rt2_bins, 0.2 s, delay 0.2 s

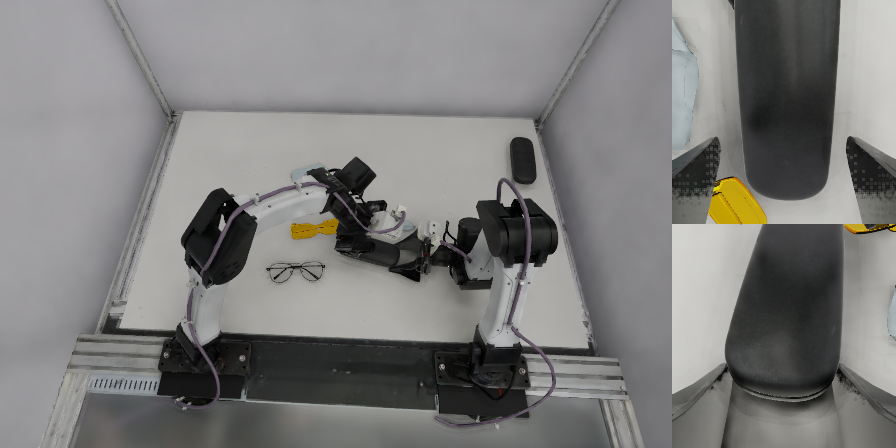R 264 -123 17, 12 99 -12, 99 -12 0, 60. L 285 -37 63, -9 -51 -85, -97 25 -4, 77. Camera -182 -12 960, 49 4 -87, 5 -100 -2

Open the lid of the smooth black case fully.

0 128 128 128 128 128 128 102 128 128 125 128 128 128 38
